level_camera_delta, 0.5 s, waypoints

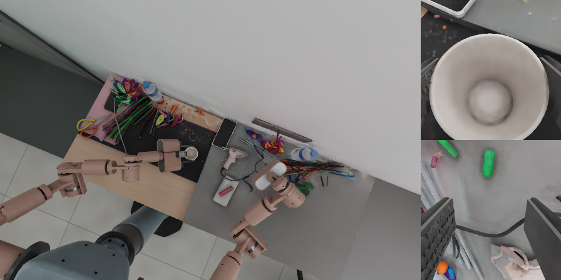R 254 1162 -64, 3 99 10, -76 9 -64, 50. L -100 1189 14, 70 71 7, 8 2 -100, 67. Camera 1249, 0 100 7, 100 0 0

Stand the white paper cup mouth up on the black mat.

R530527480484511501499 L499509501499498500515
